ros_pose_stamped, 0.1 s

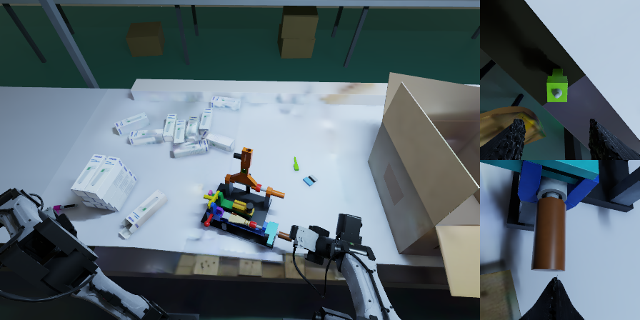R 252 -179 84, 45 55 -71, 89 -29 35, 0. L 207 558 102, 0 1 -100, 76 -65 0, 46. Camera -53 -8 872, 62 3 -78, 4 -100 -1
right_pose: {position: {x: 0.2517, y: -0.1787, z: 0.0840}, orientation: {x: -0.708, y: -0.593, z: -0.377, w: 0.070}}
right_gripper: {position: 0.0000}
left_pose: {position: {x: 0.2072, y: 0.5576, z: 0.1016}, orientation: {x: -0.909, y: -0.417, z: -0.002, w: 0.002}}
left_gripper: {position: 0.0465}

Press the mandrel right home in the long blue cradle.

right_pose: {position: {x: 0.2545, y: -0.1780, z: 0.0877}, orientation: {x: -0.711, y: -0.591, z: -0.374, w: 0.077}}
left_gripper: {position: 0.0473}
